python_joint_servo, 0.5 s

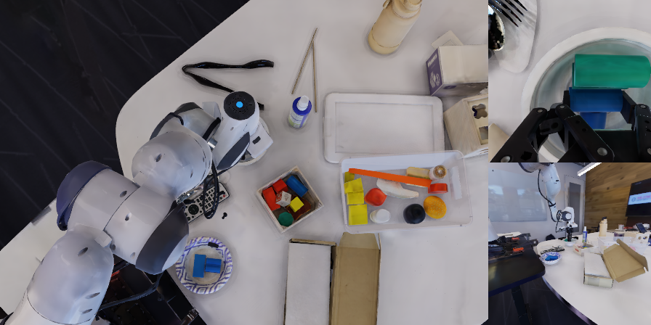R joints 17 61 -1 -96 1 156 59, 611 168 26, 0 0 -100, 70 72 0, 60. Camera 404 -88 1428, 12 14 -98, 76 -64 0
arm.servo_j([0.290, 1.065, -0.023, -1.678, 0.014, 2.731, 1.022])
arm.gripper.move(0.060)

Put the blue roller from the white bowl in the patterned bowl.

arm.servo_j([0.298, 0.878, -0.029, -1.816, 0.015, 2.682, 1.025])
arm.gripper.move(0.020)
